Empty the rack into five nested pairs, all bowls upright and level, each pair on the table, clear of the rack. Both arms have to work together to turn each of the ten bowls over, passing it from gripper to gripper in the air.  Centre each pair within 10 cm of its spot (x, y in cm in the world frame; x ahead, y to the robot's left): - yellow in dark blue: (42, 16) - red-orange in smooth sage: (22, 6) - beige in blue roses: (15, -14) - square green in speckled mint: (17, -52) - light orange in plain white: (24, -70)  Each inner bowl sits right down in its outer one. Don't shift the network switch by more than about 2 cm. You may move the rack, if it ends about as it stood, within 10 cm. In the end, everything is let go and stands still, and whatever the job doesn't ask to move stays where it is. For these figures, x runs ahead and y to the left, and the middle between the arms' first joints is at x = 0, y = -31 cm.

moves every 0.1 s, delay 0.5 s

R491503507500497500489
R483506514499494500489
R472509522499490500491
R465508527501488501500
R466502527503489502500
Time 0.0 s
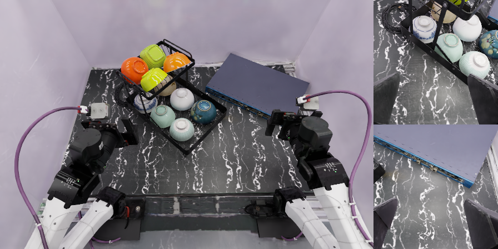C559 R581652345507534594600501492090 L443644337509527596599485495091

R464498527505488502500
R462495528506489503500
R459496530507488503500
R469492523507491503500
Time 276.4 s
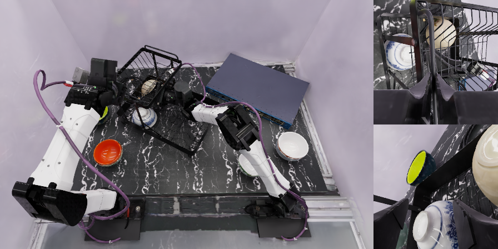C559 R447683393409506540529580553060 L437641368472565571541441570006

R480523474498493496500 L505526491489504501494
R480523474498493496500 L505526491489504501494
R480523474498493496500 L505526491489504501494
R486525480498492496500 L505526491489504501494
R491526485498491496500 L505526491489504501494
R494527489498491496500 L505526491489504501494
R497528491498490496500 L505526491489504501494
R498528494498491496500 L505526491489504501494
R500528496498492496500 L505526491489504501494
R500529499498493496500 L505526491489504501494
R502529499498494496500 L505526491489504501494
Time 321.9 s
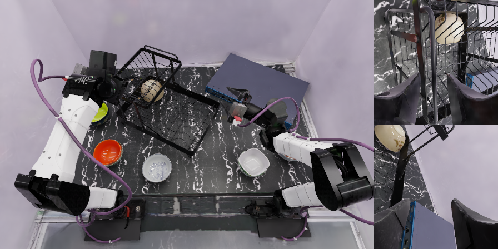C559 R530652372416496554535420548056 L437641367473571565542449575032

L500501499499500501492
L500501499499500501494
hold
hold
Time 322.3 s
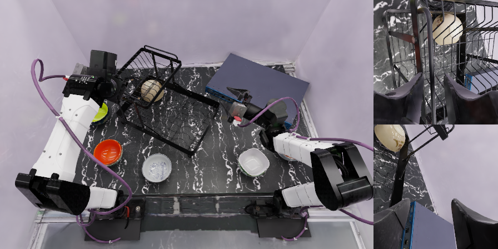C559 R530652372416496554535420548056 L437641368473571565542448574028

hold
L499500499500500500490
L499500499500500500490
L499500499500500500492
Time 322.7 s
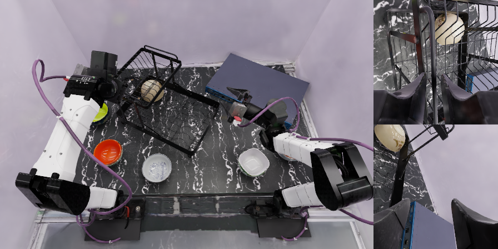C559 R530652372416496554535420548056 L437642368473571565542449575020

hold
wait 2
L500500499500500500490
L500500499500500500490
L500500499499501500494
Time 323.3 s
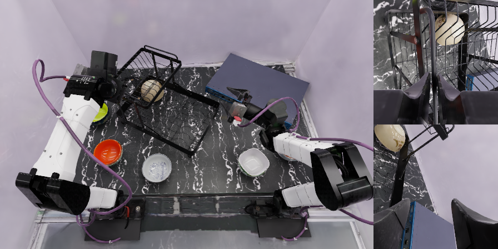C559 R530652372416496554535420548056 L437642368473571564542449575010

L500500499499501500494
L500500499499501500494
hold
hold
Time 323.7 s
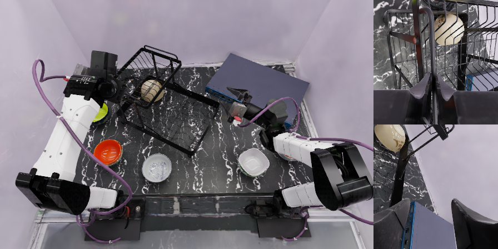C559 R530652372416496554535420548056 L437642368473571565542449575006

L500504499
L500507499
L507510499500503501494
L513512499499506501494
L518512499499508501494
L523512500497510501494
L529512500497512501494
L533512500497514500494
L536512500497515500494
L538512499496516500494
